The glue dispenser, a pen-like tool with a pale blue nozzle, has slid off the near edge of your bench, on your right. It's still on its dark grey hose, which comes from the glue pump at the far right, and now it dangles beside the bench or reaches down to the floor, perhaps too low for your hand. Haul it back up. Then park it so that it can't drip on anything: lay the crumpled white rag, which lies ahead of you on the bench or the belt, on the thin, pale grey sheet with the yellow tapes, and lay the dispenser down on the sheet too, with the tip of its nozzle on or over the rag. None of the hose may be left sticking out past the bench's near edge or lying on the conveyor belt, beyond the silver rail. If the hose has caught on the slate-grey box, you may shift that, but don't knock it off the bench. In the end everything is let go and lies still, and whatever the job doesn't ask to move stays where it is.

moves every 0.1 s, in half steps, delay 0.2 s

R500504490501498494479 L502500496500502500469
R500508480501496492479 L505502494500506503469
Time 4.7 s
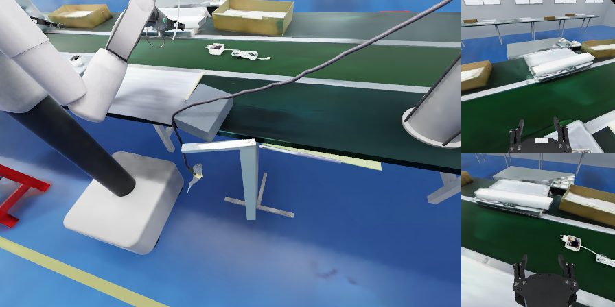C554 R429586478500556583600499501071e390581360 L279585523544556570584502445071e242579402

R500520457501494484487 L512504486498510504480
R498526441502490479500 L517506480498514504500
R495538416500488473500 L523510470498520507500
R494544399499486466500 L524512465497522510500
R492552380497482462500 L527512460496526511500
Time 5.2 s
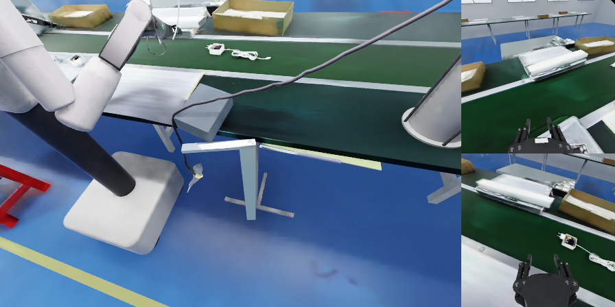C554 R429589470502554584598484507051e386578349 L282586520549557566579503439040e238577402

R490554367494480459500 L532512456496530511500
R490552360491480459500 L531512454496532511500
R486548358490480463500 L530514450496530511500
R486544358485480466500 L527514450496530511500
R484540356483478468500e460396420 L529514448496532511500
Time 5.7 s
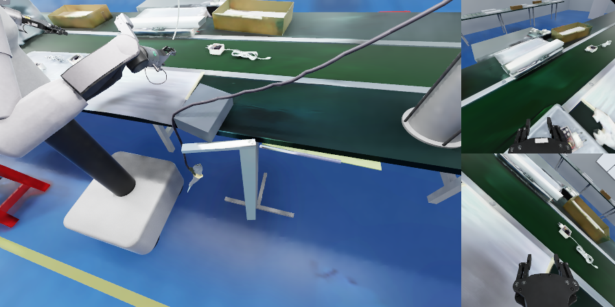C554 R426599440506552585583450525051e372564322 L289588509558564550561507421040e228572402

R484536359482478469500e470390430 L526514448496530511500
R482542356476478471500 L525514446496530511500
R480544360474478475500 L522514443497532510500
R482544363473478478500 L522514443496532508500
R485552371469478478500e471444484 L520514440494530509500e454454519
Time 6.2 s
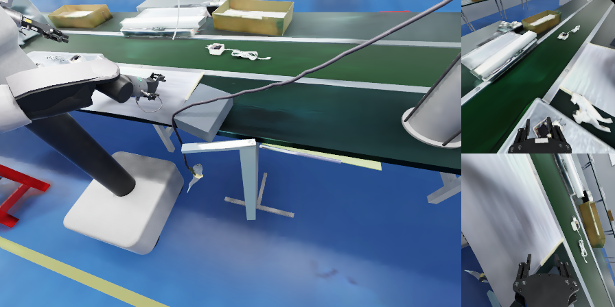C554 R422608406505563578556434549051e361542305 L296591496563571531536508407040e219565405

R487562377467480480500e474458492 L518512441494530509500e452448523
R487574390466482478500 L511518439496532511500
R490584400464484479500 L515516436494532509500
R492594426468484477500 L513514438496530508500e468454524
R497604442468484471500 L510512437496530508500e468446527
